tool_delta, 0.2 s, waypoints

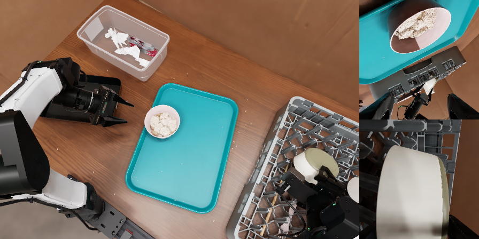R 381 654 94, 41 49 77, 24 -87 42, 49. L -162 618 271, 80 60 -3, 37 -46 81, 45. Camera 773, -1 93 37, 100 1 0

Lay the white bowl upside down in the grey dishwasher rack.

R499501508506500500495 L500500500500500500501
